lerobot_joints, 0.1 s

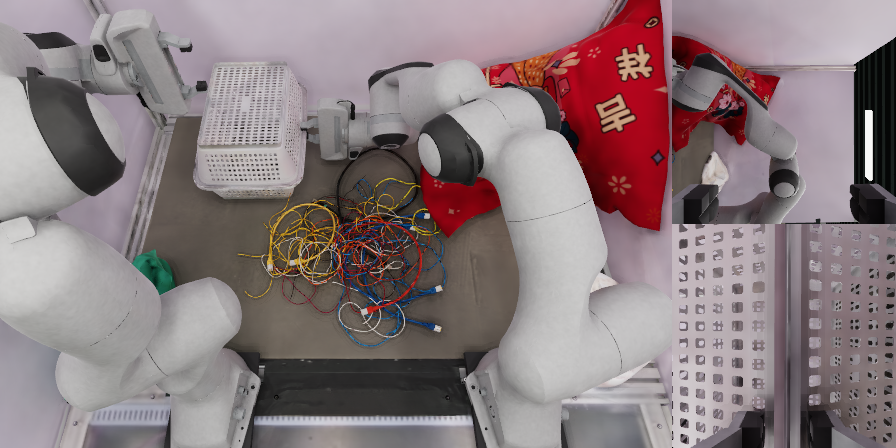R joints 22 58 1 -87 107 102 -12, 600 134 112, -2 100 1, 1 1 -100, 23. L joints 30 -2 -3 -128 -73 68 85, 451 294 447, 0 -100 1, 0 1 100, 76. Camera -159 29 961, 49 2 -87, 0 -100 -3
{"right_j1.pos": 21.7, "right_j2.pos": 57.5, "right_j3.pos": 0.7, "right_j4.pos": -86.8, "right_j5.pos": 107.5, "right_j6.pos": 102.0, "right_j7.pos": -11.7, "right_grip.pos": 30, "left_j1.pos": 30.1, "left_j2.pos": -1.6, "left_j3.pos": -2.8, "left_j4.pos": -128.1, "left_j5.pos": -73.3, "left_j6.pos": 67.9, "left_j7.pos": 85.1, "left_grip.pos": 98}

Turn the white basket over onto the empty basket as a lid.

{"right_j1.pos": 21.6, "right_j2.pos": 57.3, "right_j3.pos": 0.6, "right_j4.pos": -87.0, "right_j5.pos": 107.4, "right_j6.pos": 101.8, "right_j7.pos": -11.2, "right_grip.pos": 82, "left_j1.pos": 30.1, "left_j2.pos": -1.6, "left_j3.pos": -2.8, "left_j4.pos": -128.1, "left_j5.pos": -73.3, "left_j6.pos": 67.9, "left_j7.pos": 85.1, "left_grip.pos": 100}
